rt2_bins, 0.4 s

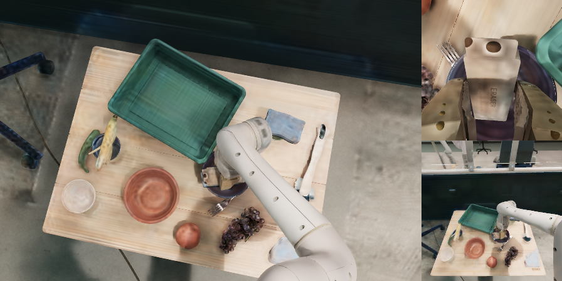R 562 -88 74, -22 19 -96, 91 38 -13, 55. Camera 378 -79 1407, 21 3 -98, 15 -99 1

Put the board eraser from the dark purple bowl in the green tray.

0 128 128 141 128 128 128 232
